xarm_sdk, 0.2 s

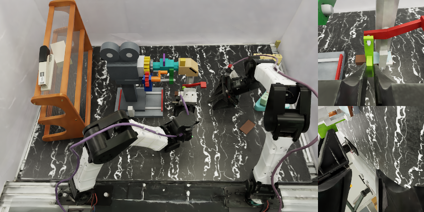R 331 -180 112, 0 81 -59, -17 -58 -79, 37. L 350 -62 127, 100 -4 -4, -4 -100 -2, 8. Camera -172 -4 921, 52 4 -85, 2 -100 -4
right.set_servo_cartesian([331.5, -179.8, 112.0, -126.7, 7.6, -6.0])
right.set_gripper_position(362)
left.set_servo_cartesian([349.9, -62.0, 127.0, -145.6, -87.5, -37.0])
left.set_gripper_position(74)

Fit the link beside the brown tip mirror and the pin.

right.set_servo_cartesian([331.7, -179.8, 112.1, -126.6, 7.7, -6.0])
right.set_gripper_position(368)
left.set_servo_cartesian([359.1, -56.7, 129.2, -126.2, -88.3, -54.7])
left.set_gripper_position(0)
